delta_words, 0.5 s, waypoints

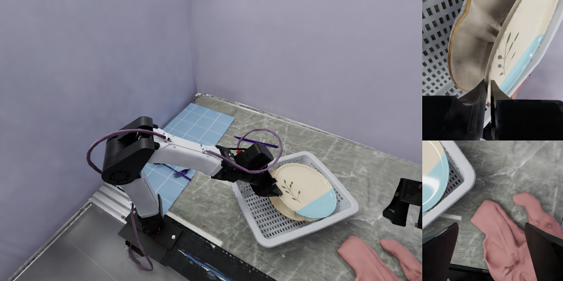R 470 470 185, 21 76 62, 95 -1 -31, 86. L 215 590 318, 71 68 17, 66 -73 19, 5. Camera 703, -1 73 68, 100 1 0

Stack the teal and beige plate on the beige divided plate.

R right 0 open 1 L left 6 down 12 near 2 tipnear 1 tipleft 2 close 5
